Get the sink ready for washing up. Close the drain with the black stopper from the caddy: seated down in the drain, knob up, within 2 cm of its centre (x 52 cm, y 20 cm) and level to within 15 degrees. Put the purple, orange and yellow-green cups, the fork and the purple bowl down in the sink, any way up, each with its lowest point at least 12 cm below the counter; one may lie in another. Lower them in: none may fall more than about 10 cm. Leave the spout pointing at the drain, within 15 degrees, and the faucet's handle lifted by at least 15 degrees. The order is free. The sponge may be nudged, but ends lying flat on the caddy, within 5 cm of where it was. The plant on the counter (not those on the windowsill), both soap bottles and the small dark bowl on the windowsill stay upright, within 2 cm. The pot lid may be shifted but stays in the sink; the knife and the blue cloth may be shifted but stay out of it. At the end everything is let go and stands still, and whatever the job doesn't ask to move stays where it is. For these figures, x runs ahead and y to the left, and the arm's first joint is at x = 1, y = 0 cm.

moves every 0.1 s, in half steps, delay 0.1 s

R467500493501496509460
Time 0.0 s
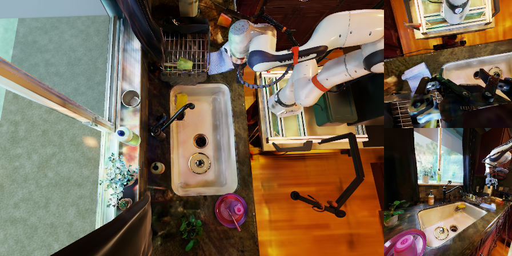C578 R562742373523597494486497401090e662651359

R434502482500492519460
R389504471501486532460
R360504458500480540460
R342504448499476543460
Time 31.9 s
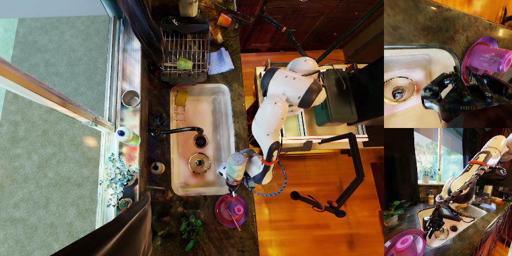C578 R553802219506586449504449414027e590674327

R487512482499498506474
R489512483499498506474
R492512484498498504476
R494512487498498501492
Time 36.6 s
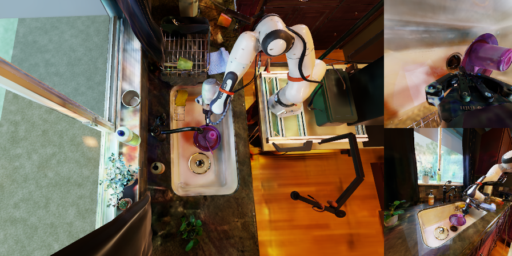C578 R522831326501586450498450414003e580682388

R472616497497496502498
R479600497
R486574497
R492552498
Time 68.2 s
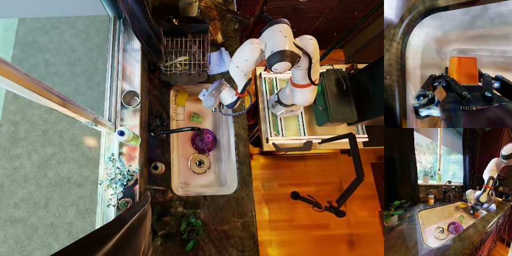C578 R537834371519592534509532406068e582673369

R463600497503496505490
R461578498503496505490
R464558499502494506490
R465544501502494506490
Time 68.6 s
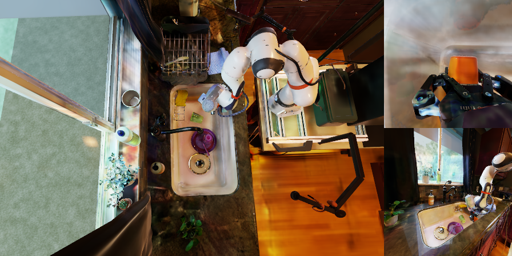C578 R536848371519592534509532406068e573684369

R469538500502494506490
R472538501502494506490
R473532498503494505490
R476526499503496505490
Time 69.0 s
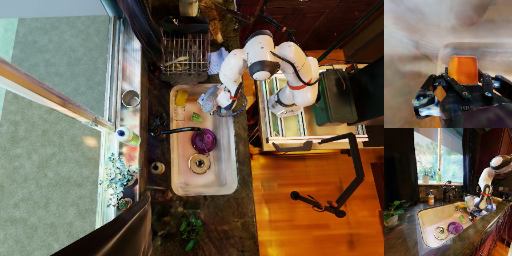C578 R535852371518592534509532406068e571687369

R475520497503496505490
R476516499502494506490
R477514501500494504490
R478514499500494504490
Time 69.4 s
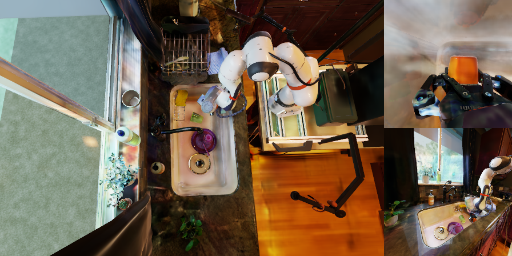C578 R534853371518592534509533406068e570689368

R481512500
R487512499
R493508497
R498504497
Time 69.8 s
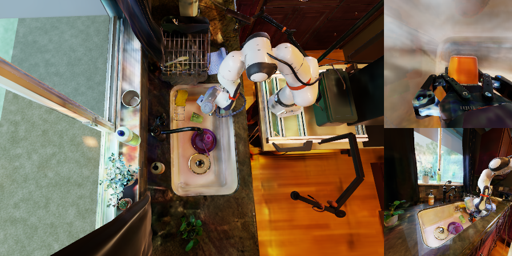C578 R532855371515593535510533406068e569690369

hold
R502496499
R502494499
R502494499
R502494499
R502494499
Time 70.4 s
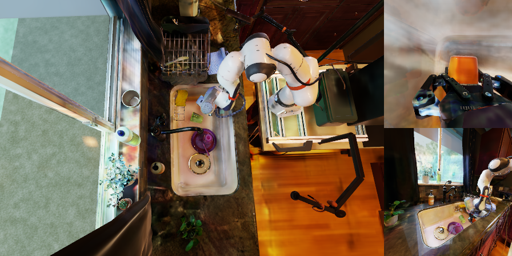C578 R532855371515593534510533406068e568691369

R503494501
R502494503
R502494503
R502494503
R503494501
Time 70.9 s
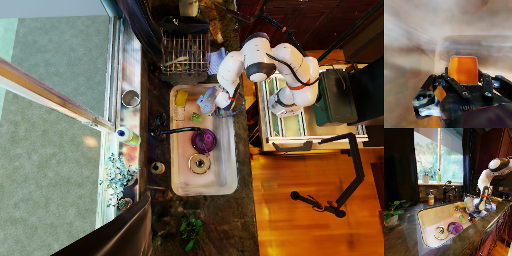C578 R532855371515593534510533406068e569691369

R503494501
R503494501
R503496501
R506496501
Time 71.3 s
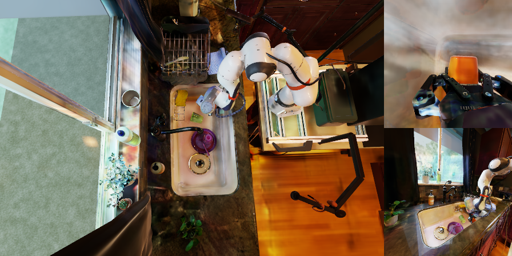C578 R531855371515593534510533406068e569691369

R506498501
R506498501
hold
hold
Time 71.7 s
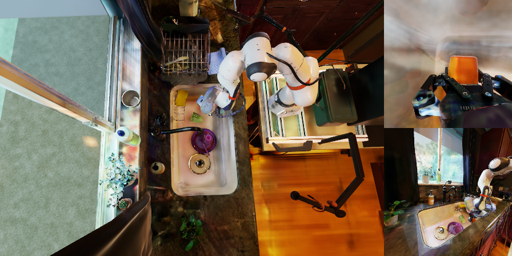C578 R532855371515593534510533406068e569690369

hold
R500498500502500499519
R499498498502500499519
R495478492502500499519
